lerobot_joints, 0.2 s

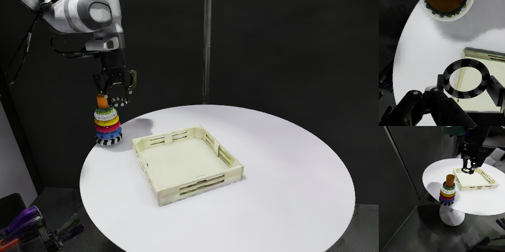R joints 49 21 -25 -108 6 122 123, 545 250 200, -5 -11 -99, 98 -19 -3, 59. Camera 183 -484 522, 60 64 -47, 73 -68 0
{"j1.pos": 49.2, "j2.pos": 21.3, "j3.pos": -25.2, "j4.pos": -108.3, "j5.pos": 6.4, "j6.pos": 122.3, "j7.pos": 123.4, "grip.pos": 68}

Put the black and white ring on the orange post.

{"j1.pos": 51.6, "j2.pos": 23.0, "j3.pos": -24.5, "j4.pos": -103.8, "j5.pos": 4.8, "j6.pos": 118.9, "j7.pos": 128.9, "grip.pos": 46}
